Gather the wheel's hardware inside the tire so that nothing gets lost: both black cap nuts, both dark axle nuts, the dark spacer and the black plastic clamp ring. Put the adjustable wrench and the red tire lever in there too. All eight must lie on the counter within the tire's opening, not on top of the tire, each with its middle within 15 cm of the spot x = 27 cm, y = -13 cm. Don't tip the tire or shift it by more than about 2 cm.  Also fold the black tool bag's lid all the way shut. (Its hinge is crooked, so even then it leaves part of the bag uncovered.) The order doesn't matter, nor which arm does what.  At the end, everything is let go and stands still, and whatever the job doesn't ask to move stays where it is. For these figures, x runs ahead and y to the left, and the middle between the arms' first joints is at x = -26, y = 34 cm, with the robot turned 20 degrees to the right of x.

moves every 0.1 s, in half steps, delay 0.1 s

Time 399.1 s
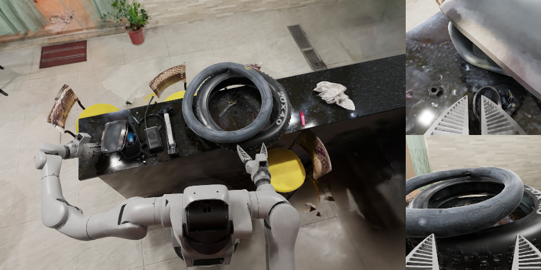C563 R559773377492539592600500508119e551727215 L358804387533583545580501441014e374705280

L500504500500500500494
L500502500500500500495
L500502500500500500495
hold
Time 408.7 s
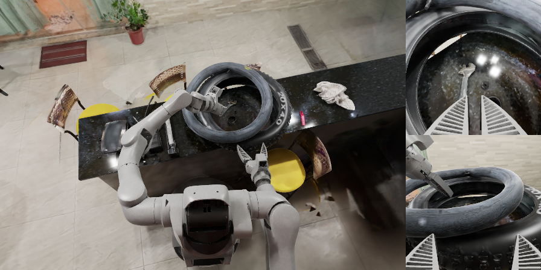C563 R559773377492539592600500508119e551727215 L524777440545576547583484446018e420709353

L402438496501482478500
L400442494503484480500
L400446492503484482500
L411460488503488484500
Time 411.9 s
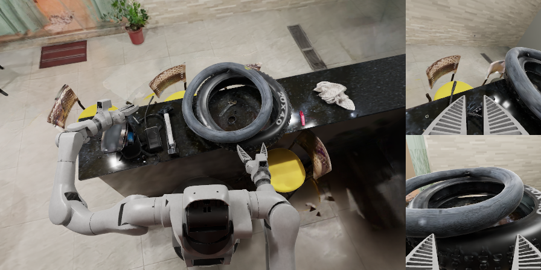C563 R559773377492539592600500508119e551727215 L405760426546550573589467468025e374710281

L432518472498496506500
L430514471499496508500e502504476
L432512470499496508500e502508476
L434512468498496506500
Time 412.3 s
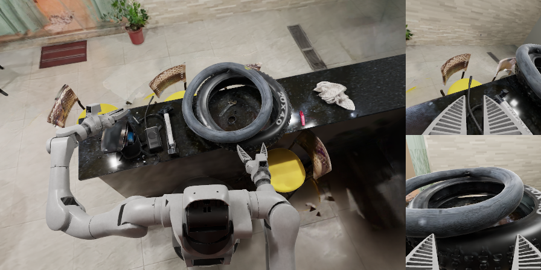C563 R559773377492539592600500508119e551727215 L393761422542552575591471470025e374709277

L434512466498498506500
L432510464497498508500
L432506466499498510500
L436508462497498510500
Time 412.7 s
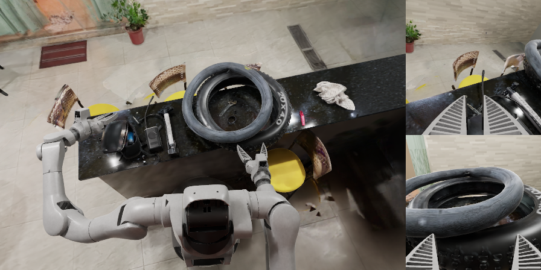C563 R559773377492539592600500508119e551727215 L378762415537555575593476472025e374708272

L436508460497498510500e501502478
L436508460497498510500e501502480
L441508458497498510500
L441512454495500512500
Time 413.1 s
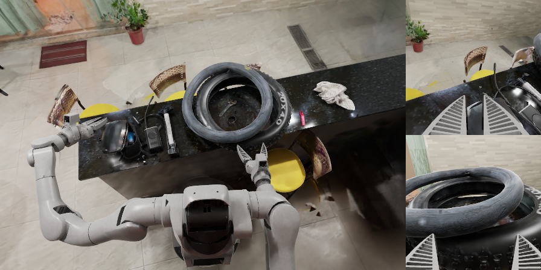C563 R559773377492539592600500508119e551727215 L365763407532558575595482474025e375707268

L443516452495500512500
L447524451493502514500
L453532447491504513500
L457534445491504513500
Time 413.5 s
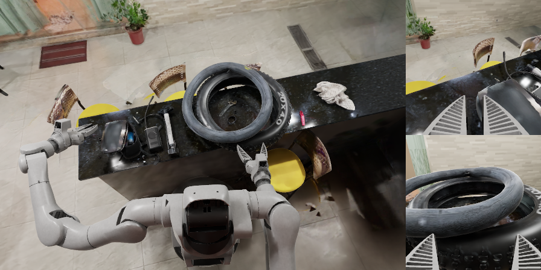C563 R559773377492539592600500508119e551727215 L355766399527563572596489473025e375705265

L467540448489506513500
L477552446489508511500
L479554447489510511500
L489556447487510511500
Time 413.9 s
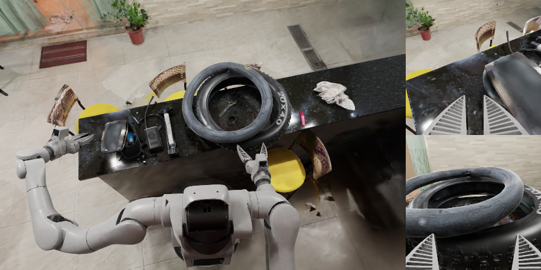C563 R559773377492539592600500508119e551727215 L349776387525571566595496468025e375704262

L497558450487510509500
L503558452487512509500
L502538470492508505500
L506534474492506503500
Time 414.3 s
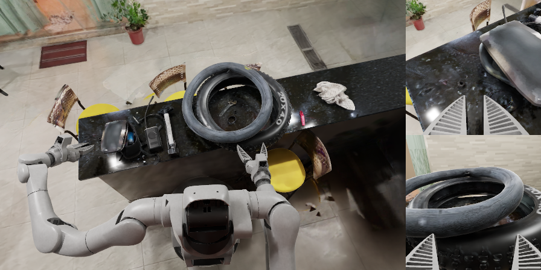C563 R559773377492539592600500508118e551727215 L348785379524577559593499463025e375703261

L508536474492506503500e498484500
L510538473492508503500e498482498
L508532476494506506500
L505524482496506504500
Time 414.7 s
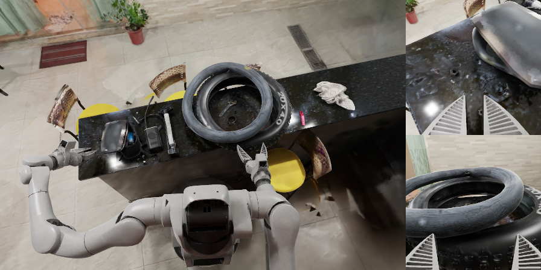C563 R559773377492539592600500508118e551727215 L350792375524581554591500459025e375702261

L507520486496504502500
L503514490
L503510492498502502500
L504512492498504502500e498488502
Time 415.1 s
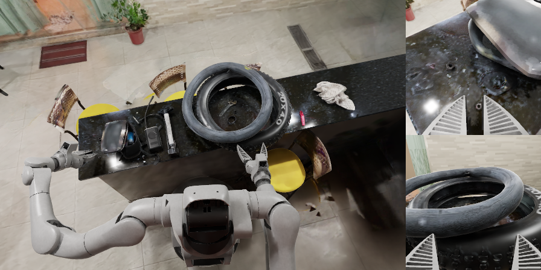C563 R559773377492539592600500508118e551727215 L350794373525582552591500458025e375701260

L505512490496504502500e498486502
L503510490
L502508494498502502500
L502508494
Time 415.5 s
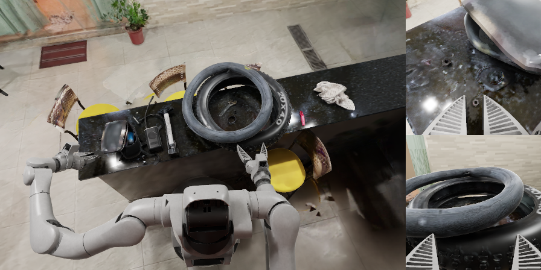C563 R559773377492539592600500508118e551727215 L351796371525583550590499456025e375700261

L502506496
hold
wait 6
L500504502
L502508504
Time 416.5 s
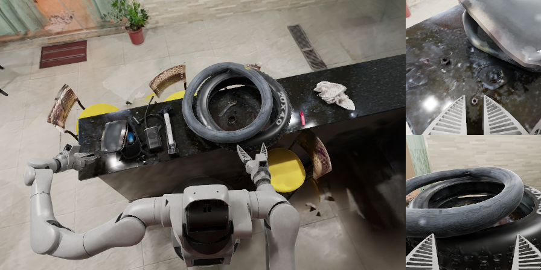C563 R559773377492539592600500508118e551727215 L352798371525583550590499456025e375700260

L502506504
L502504506
L502506506
L501506508500500502500
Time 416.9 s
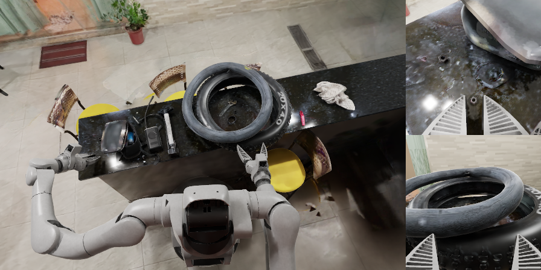C563 R559773377492539592600500508118e551727215 L352800371525583550590500456025e375701261

L501506508
L504506506
L504506506
L501506508
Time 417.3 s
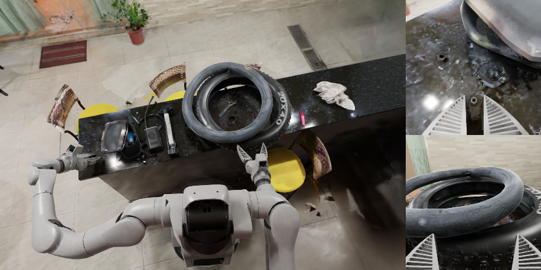C563 R559773377492539592600500508118e551727215 L352802371524584549590500456025e375701262

L501506508
L501504508
L502504506
L500506506
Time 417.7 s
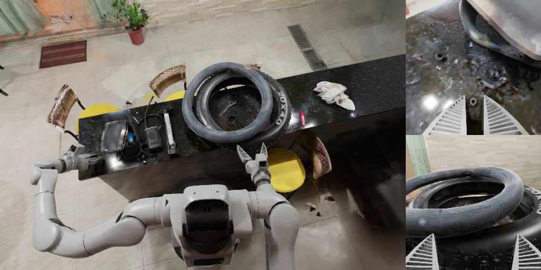C563 R559773377492539592600500508118e551727215 L353804372524584549590500456025e375702263

L499506508
L499502508
L499500508
L500500506
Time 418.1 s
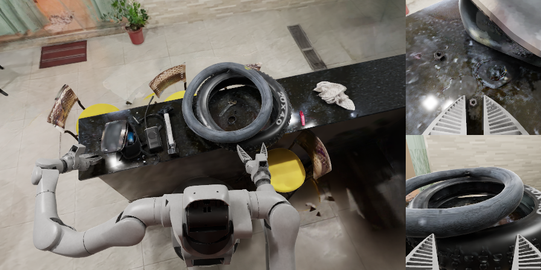C563 R559773377492539592600500508118e551727215 L353805373524584549590500456025e375702263

L500500504
L500500500
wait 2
L500498500
L500496498
L500496498
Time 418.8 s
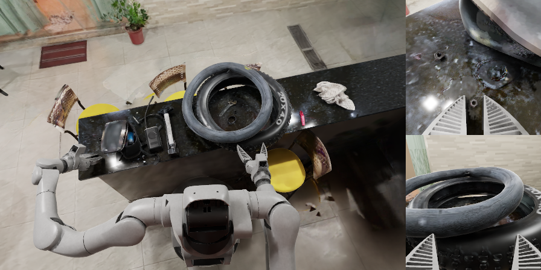C563 R559773377492539592600500508118e551727215 L353805373524584549590501456025e375702263

hold
L498498502500500500495
L498496502500500500495
L498496502500500500494
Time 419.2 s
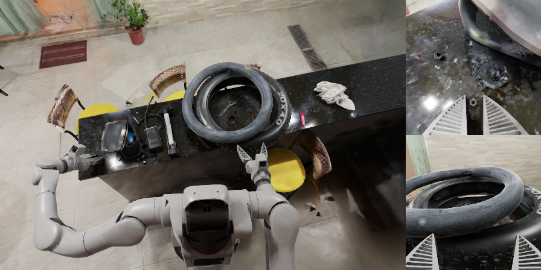C563 R559773377492539592600500508118e551727215 L353805373524584549590501456022e375702263

L498498500500500500494
L498498500500500500494
L498500500500500500494
L500500500500500500495
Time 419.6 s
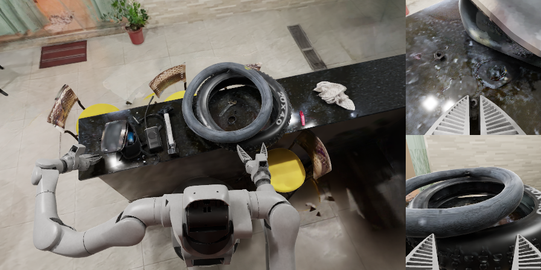C563 R559773377492539592600500508118e551727215 L353805373524584549590501456013e375702263

L500500500500500500495
L502500500500500500495
L502500500500500500495
L500500500500500500495
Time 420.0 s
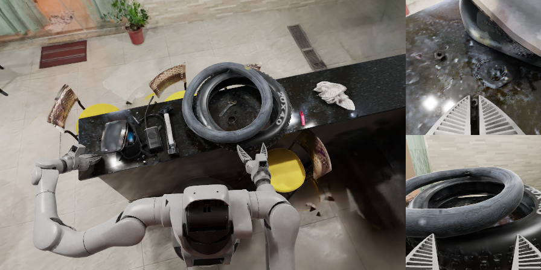C563 R559773377492539592600500508118e551727215 L353805373524584549590501456010e375702263

L500500500500500500507
hold
hold
hold
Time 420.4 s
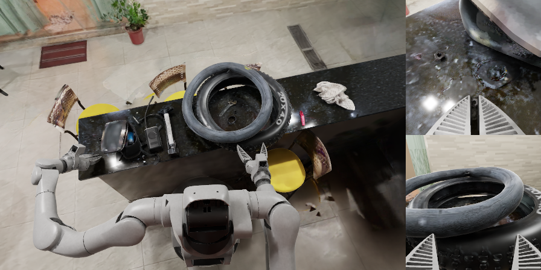C563 R559773377492539592600500508118e551727215 L353805373524584549590501456010e375702263

L493470520502496498500
L485438539506492494500
L484410559510490493500
L484400563512488493500
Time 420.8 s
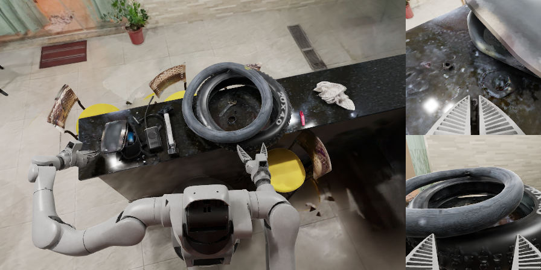C563 R559773377492539592600500508118e551727215 L350795379524581554592499460010e374700265

L492396570513488491500
L500398570513488489500
L517402575515488487500
L531410576515490487500e499506514
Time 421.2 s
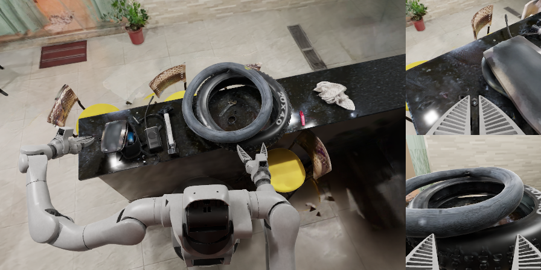C563 R559773377492539592600500508118e551727215 L351775393525574563595495468010e374698268

L546436565511494489500e499514512
L552450557511496491500
L555466548509498491500
L562480538505500490500
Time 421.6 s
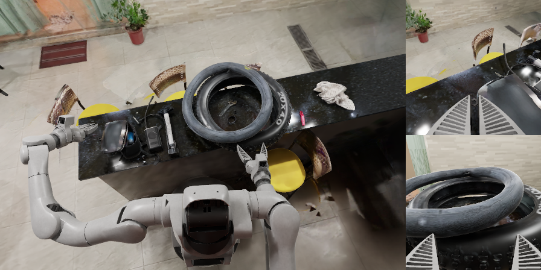C563 R559773377492539592600500508118e551727215 L360765404528567568595491471010e374699271

L564484536503502492500
L566486534503502492500
L568488532503502492500e501526514
L570492529503504492500e501532514
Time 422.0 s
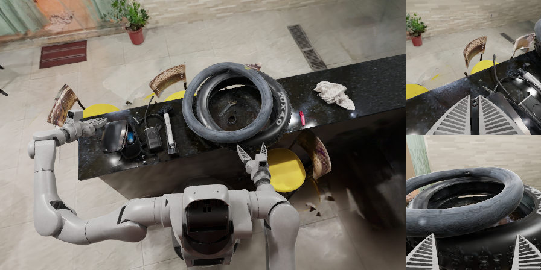C563 R559773377492539592600500508118e551727215 L373764410532565569594486470010e374701273

L570484533504504492500
L572484531502504494500
L572488527500504494500
L573488525502504494500e501526518
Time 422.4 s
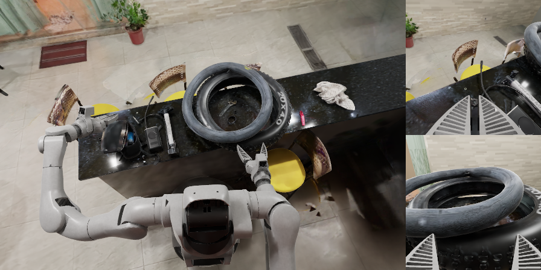C563 R559773377492539592600500508118e551727215 L387762415537563568593481467010e374705276

L571486525502504496500e503530518
L575484523502504496500
L575480523502504494500
L575484521502504494500
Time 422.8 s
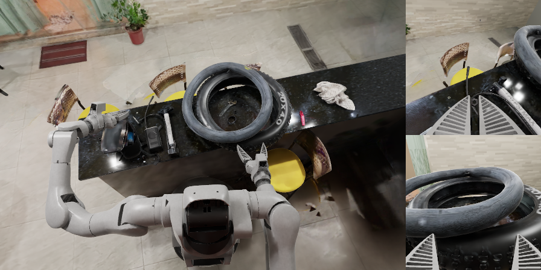C563 R559773377492539592600500508118e551727215 L401761420540561568591479465010e374709280

L573484519502504496500
L575484517500504496500
L575484515500506496500
L575480515502506498500
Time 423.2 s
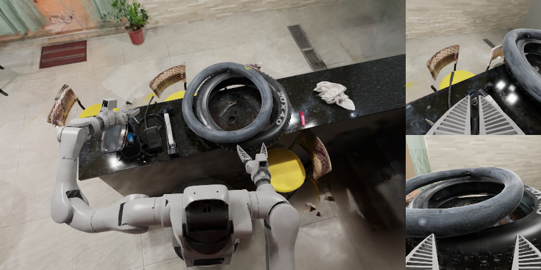C563 R559773377492539592600500508118e551727215 L416759423544560566590476462010e375711285

L573482515502504498500e500494524
L575484513500506498500e500488526
L569484514502506500500
L571476517504506498500
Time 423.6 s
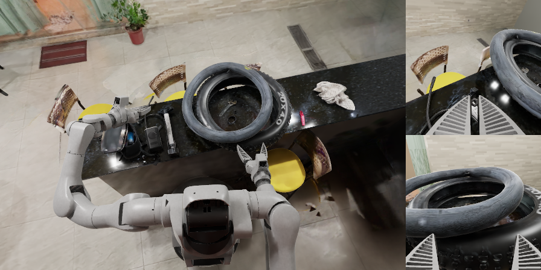C563 R559773377492539592600500508118e551727215 L430757425547560565588476459010e375711290

L577482513502506498500
L577482511502506498500e502486532
L577480511502508498500e500478532
L567480516504506500500
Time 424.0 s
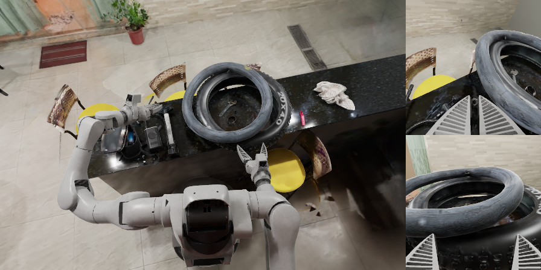C563 R559773377492539592600500508118e551727215 L444756426550560563586474456010e376712296

L571476519504506500500
L577478515504508500500
L577480513504510500500e511494549
L579484513502510500500e511490549
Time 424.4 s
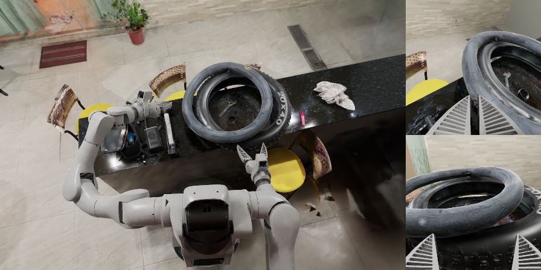C563 R559773377492539592600500508118e551727215 L460755428553560560583475451010e378713305

L573480519504508500500
L575482521504508502500
L577494515502508502500
L577496515502508502500
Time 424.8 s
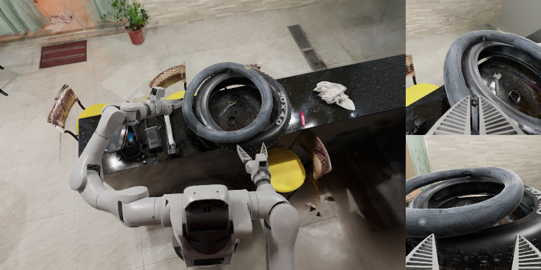C563 R559773377492539592600500508118e551727215 L474754431555560558581478446010e382713316

L577504515500508502500e527492556
L575512517498508504500e528486558
L569502522500506504500
L571508521500506504500
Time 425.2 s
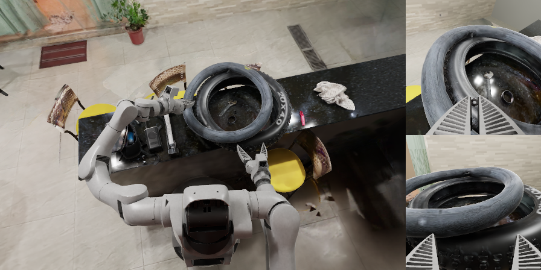C563 R559773377492539592600500508118e551727215 L488757434556562554579479442010e388713327

L571520517500508506500
L569524514498508506500
L569528512498506506500e541488549
L567532512498506506500e541484547
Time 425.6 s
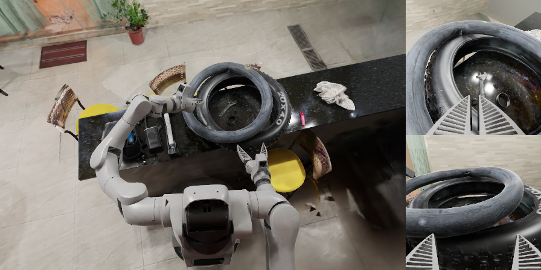C563 R559773377492539592600500508118e551727215 L502764436555567550577482439010e397714337

L563522518500504506500
L565526516500504506500
L569534510497506508500
L568536508496506508500e557484544
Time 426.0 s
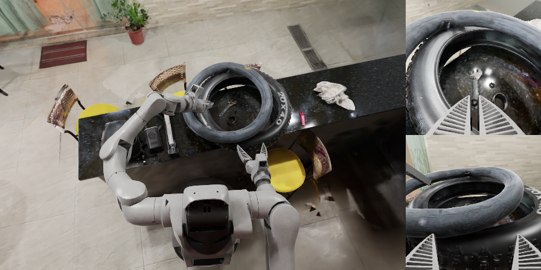C563 R559773377492539592600500508118e551727215 L512770438554569548576485437010e405713344

L568534508497506508500e557480542
L565528514499506508500
L567530512499506508500
L570534508499506508500
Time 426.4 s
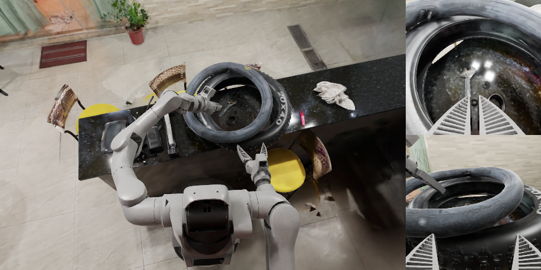C563 R559773377492539592600500508118e551727215 L526779440550574544574489434010e418710353

L570536504497508508500
L568536504497508508500
L566538504499506508500
L566542502499506508500
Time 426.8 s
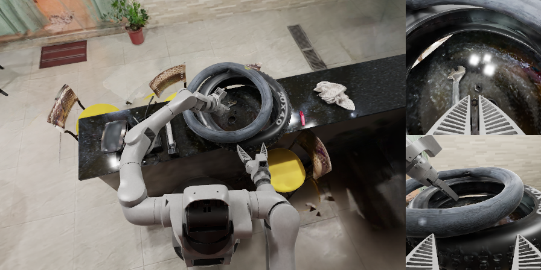C563 R559773377492539592600500508118e551727215 L537788441547578541572493430010e432707357

L564544498499508508500
L542522501500504504500
L534518498500504504500
L530528500502504506500
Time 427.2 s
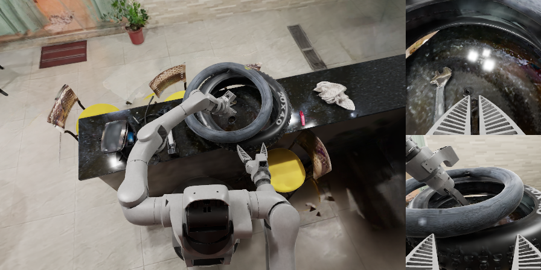C563 R559773377492539592600500508118e551727215 L546795441545581539569496428010e445705359

L534530496502504506500
L530524496500502504500
L524518498500502504500
L520514499
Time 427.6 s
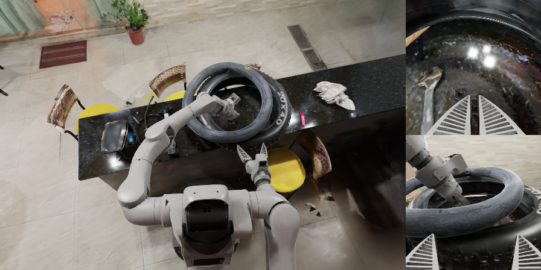C563 R559773377492539592600500508118e551727215 L551800440543582538568498427010e453704359

L514508501
L510508501500502502500
L508510499
L510506499
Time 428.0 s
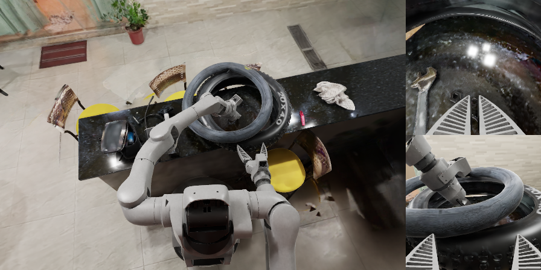C563 R559773377492539592600500508118e551727215 L553802440542583537567499426010e457703358

L508508501502502502500
L508510499
L508506499
L504504500500500500516
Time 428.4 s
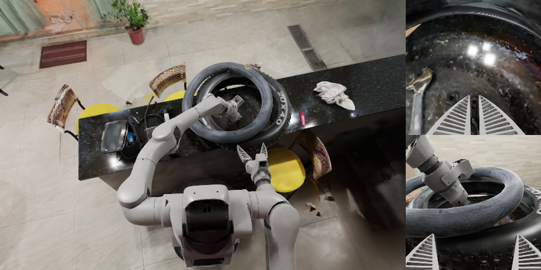C563 R559773377492539592600500508118e551727215 L554803440542583537567500426010e459703358

L502506502500500500516
L502504500500500500511
hold
hold
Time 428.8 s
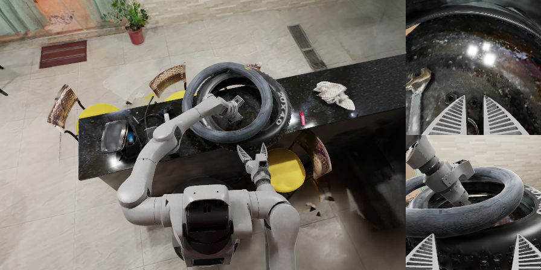C563 R559773377492539592600500508118e551727215 L555804440542583537567500426025e459702358

hold
L474474504498506504500
L447448509496510508500
L419426519493510510500
L409422520493510512500
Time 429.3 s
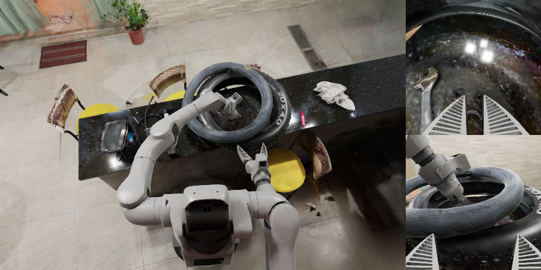C563 R559773377492539592600500508118e551727215 L547796440541586531562499422025e456696359

L400422524495508512500
L403422520497506510500
L401426518497506510500
L399430516495506512500
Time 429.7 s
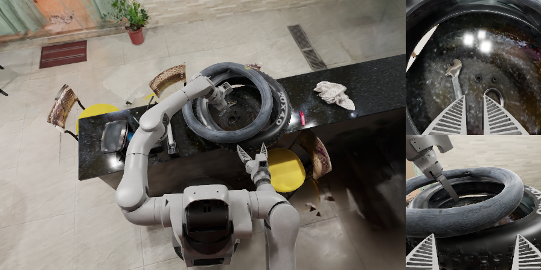C563 R559773377492539592600500508118e551727215 L529783442536590525557500418025e449683360

L399430516495504510500
L401426516497502508500
L399430512497500510500
L399430508497500510500
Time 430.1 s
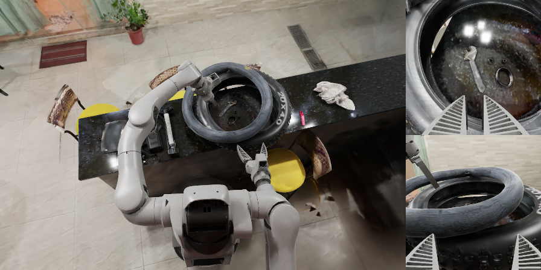C563 R559773377492539592600500508118e551727215 L510771443531593521555501416025e443672359

L412440504499500508500
L422450505500498506500
L428460501e479458485
L428464501498498504500
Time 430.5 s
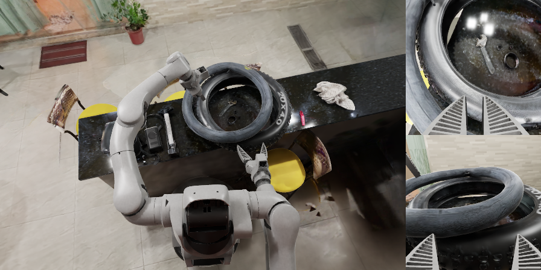C563 R559773377492539592600500508118e551727215 L496763443527594519555502416025e438664357

L430458506500500504500
L432464504500498504500
L428472499500498504500
L426478497498498504500
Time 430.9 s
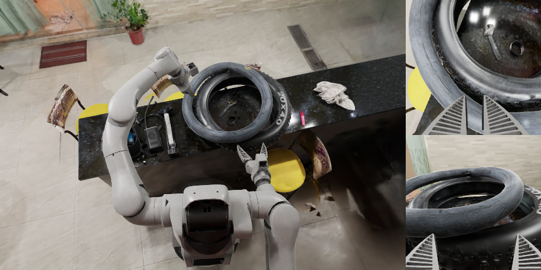C563 R559773377492539592600500508118e551727215 L481756443523596518555502417025e433657353

L424482497
L426486497498496502500
L422490497
L424492495498496504500
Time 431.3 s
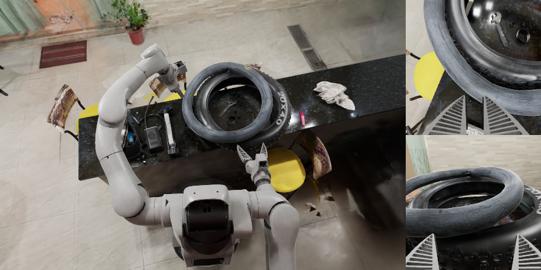C563 R559773377492539592600500508118e551727215 L466754442521596517557502418025e427655351

L424496495500496502505
L426500493500498502505
L422502493498496502500
L426502493
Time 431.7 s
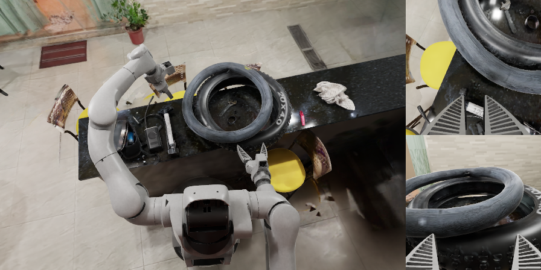C563 R559773377492539592600500508118e551727215 L451755440519597516559502419029e420654348

L424502493500496500500
L424504493
L424506491500496500500
L425508489502496500500
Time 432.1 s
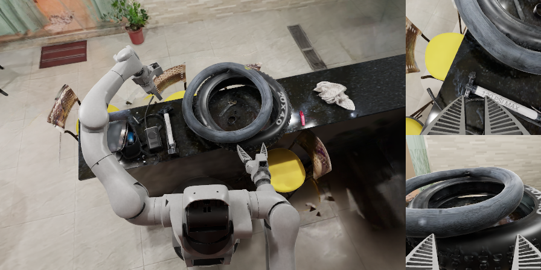C563 R559773377492539592600500508118e551727215 L438756439518597516560502420029e414654346

L425506489502494500500
L424506491
L425508489502496500500
L425508489502494500500
